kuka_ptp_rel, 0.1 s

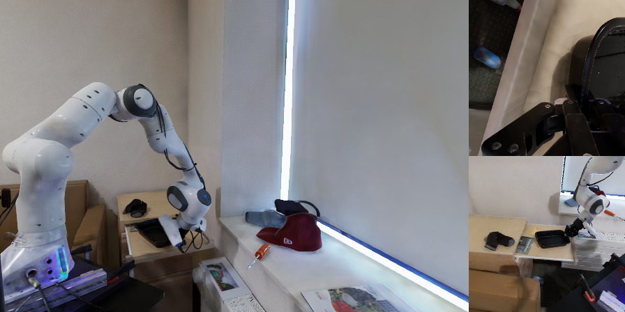R joints -5 46 -13 -120 77 128 -73, 492 -37 -20, 15 64 -75, 17 73 66, 13. Camera -378 -812 530, 88 46 -13, 47 -88 3

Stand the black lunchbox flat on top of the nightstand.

PTP_REL {A1 0.13, A2 -0.56, A3 -0.16, A4 -0.33, A5 -0.26, A6 -0.09, A7 0.27}
GRIP(13.2)
